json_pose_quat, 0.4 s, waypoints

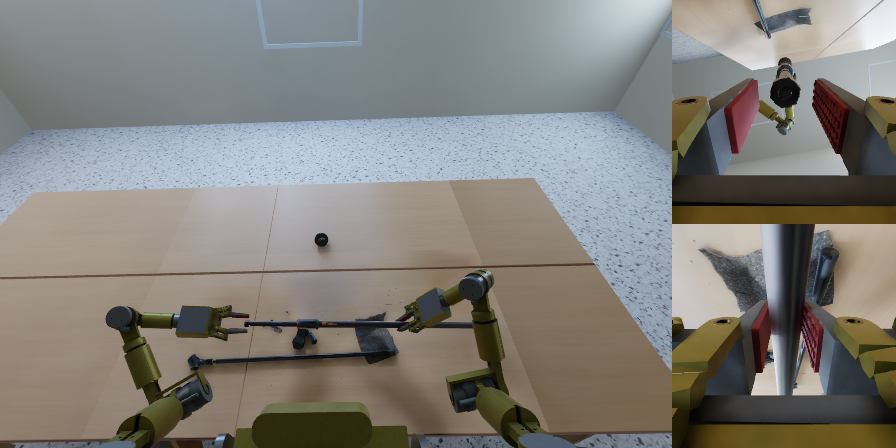R 488 -245 137, 4 57 -82, -100 -4 -8, 22. L 461 287 224, 6 -97 -22, 98 2 17, 41. Camera -71 -44 1213, 70 2 -71, -1 -100 -3
{"right": {"position": [0.488, -0.245, 0.137], "rotation": [0.234, -0.696, 0.653, 0.188], "gripper": 0.022}, "left": {"position": [0.461, 0.287, 0.224], "rotation": [0.490, 0.585, 0.519, -0.386], "gripper": 0.041}}

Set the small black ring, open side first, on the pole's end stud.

{"right": {"rotation": [0.235, -0.695, 0.653, 0.187], "gripper": 0.000}, "left": {"position": [0.462, 0.290, 0.221], "rotation": [0.511, 0.566, 0.503, -0.408]}}
